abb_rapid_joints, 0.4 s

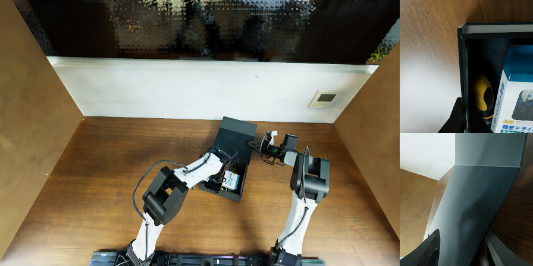R joints -15 134 82 6 -69 24, 523 -226 82, 49 83 -26, 21 -40 -89, 42. L joints -44 120 95 -66 -1 -116, 286 -20 75, -1 1 -100, 95 -31 -1, 4. Camera -60 45 901, 62 0 -78, 3 -100 2
T_ROB_R: MoveAbsJ [-14.7,133.5,81.9,6.3,-68.7,24.3], vmax, fine, tool0;
T_ROB_R: g_MoveTo 42.2;
T_ROB_L: MoveAbsJ [-43.5,119.5,94.5,-65.6,-0.5,-115.9], vmax, fine, tool0;
T_ROB_L: g_MoveTo 4.0;

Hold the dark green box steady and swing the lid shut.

T_ROB_R: MoveAbsJ [-14.5,124.8,78.1,14.2,-73.1,14.8], vmax, fine, tool0;
T_ROB_R: g_MoveTo 41.6;
T_ROB_L: g_MoveTo 0.0;
